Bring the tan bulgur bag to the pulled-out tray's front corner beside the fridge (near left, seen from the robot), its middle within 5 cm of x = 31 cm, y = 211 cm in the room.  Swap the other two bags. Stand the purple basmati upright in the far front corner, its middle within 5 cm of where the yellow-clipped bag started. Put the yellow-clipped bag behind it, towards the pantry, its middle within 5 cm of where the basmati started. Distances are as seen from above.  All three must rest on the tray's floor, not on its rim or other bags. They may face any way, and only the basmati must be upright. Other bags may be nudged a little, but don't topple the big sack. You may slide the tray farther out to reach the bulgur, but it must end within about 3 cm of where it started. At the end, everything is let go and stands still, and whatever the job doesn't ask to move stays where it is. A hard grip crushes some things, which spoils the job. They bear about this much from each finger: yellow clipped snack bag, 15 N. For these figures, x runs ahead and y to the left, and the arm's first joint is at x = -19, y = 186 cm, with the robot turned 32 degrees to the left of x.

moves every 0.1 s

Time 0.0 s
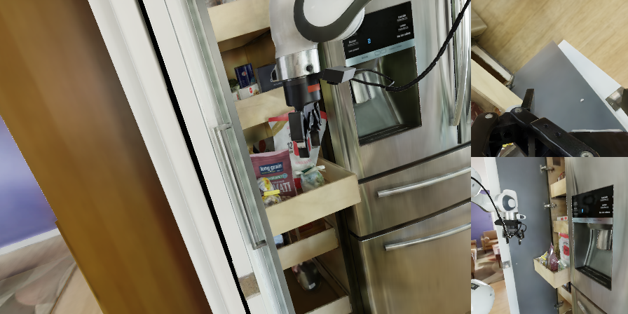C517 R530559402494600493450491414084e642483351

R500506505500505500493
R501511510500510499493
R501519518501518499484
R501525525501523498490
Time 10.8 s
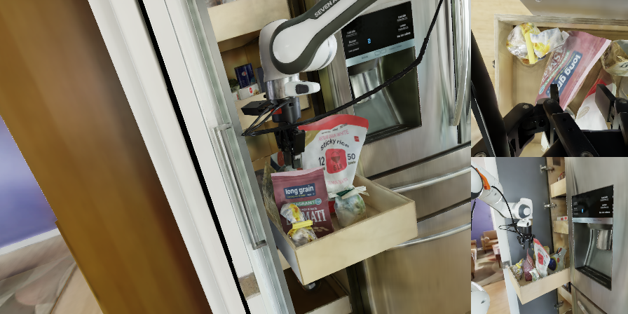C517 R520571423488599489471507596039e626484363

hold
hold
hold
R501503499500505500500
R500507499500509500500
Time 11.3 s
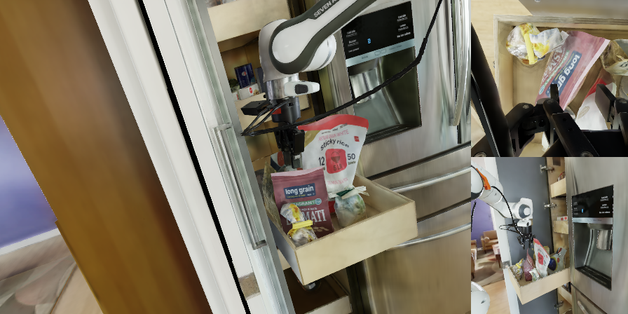C517 R520571423488599489474507596039e626484364

R500512500500514500500
R500517500501517501500
R499521501502520501500
R498522501502521502500
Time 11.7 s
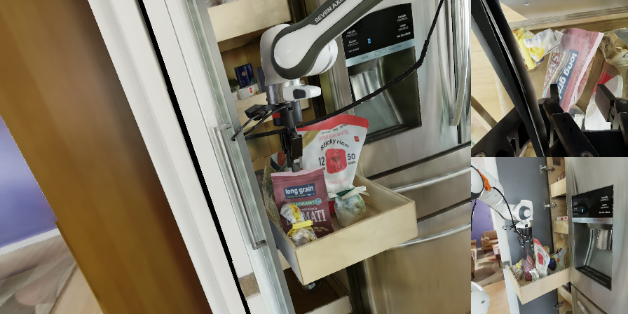C517 R521574424488599490491509599039e626484364

R498522500503521502500
R497522499503521502500
R498524499503517502500
R498527499503514502500
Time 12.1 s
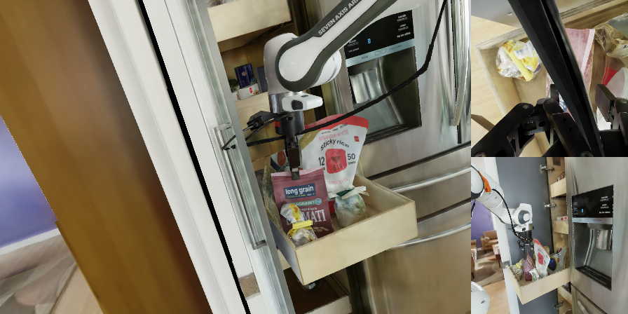C517 R520580424487599493511508599039e625484364

R499521500502508502461
R499515500502505502461
R498508501502502502464
R498505501503501503474
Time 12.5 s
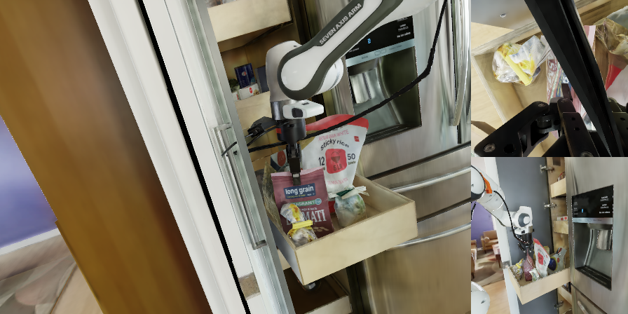C517 R520584423487599493516509598014e625484364

R498504501503501503483
R498503501503501503490
R498503501503501503492
R498503501502501502493
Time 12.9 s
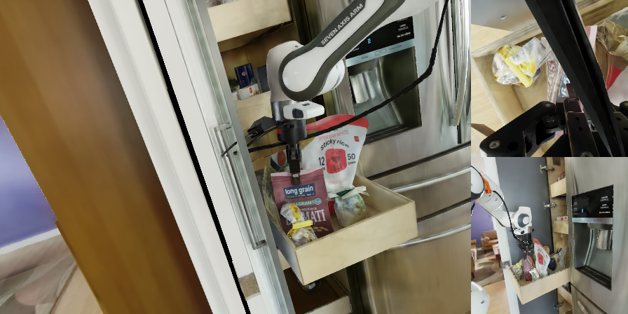C517 R520584423486599495516508598007e625484364

R499503502502500502494
R499503502501500501494
R500503502
R500503502
